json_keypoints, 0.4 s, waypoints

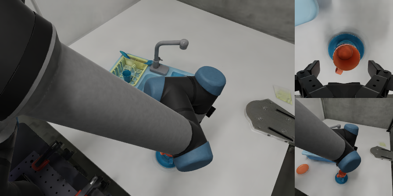R 451 -225 111, -22 8 -97, -9 -99 -6, 80. Camera 171 -317 742, 47 36 -81, 61 -79 0
{"arm": {"points": [477.7, -234.6, 227.2, 455.8, -175.2, 113.7, 446.4, -274.6, 107.5]}}

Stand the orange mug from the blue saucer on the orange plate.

{"arm": {"points": [480.9, -241.7, 225.1, 458.8, -180.6, 112.5, 448.7, -280.1, 105.1]}}
